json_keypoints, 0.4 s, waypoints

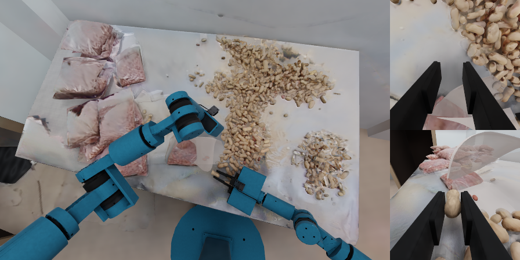R 403 22 47, 33 93 -15, 94 -34 0, 17. L 592 69 94, 19 -19 -96, -62 -78 3, 25. Camera 353 0 751, 29 18 -94, 15 -98 -14
{"right": {"points": [363.3, -90.0, 65.8, 385.9, 27.9, 47.4, 420.8, 15.4, 47.4]}, "left": {"points": [569.0, 91.0, 209.9, 577.8, 51.1, 94.8, 605.7, 86.2, 93.5]}}

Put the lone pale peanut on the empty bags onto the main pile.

{"right": {"points": [414.0, -54.3, 94.7, 421.0, 52.9, 38.3, 455.5, 44.7, 38.2]}, "left": {"points": [581.1, 241.9, 207.6, 579.8, 216.0, 88.3, 599.4, 256.2, 87.7]}}
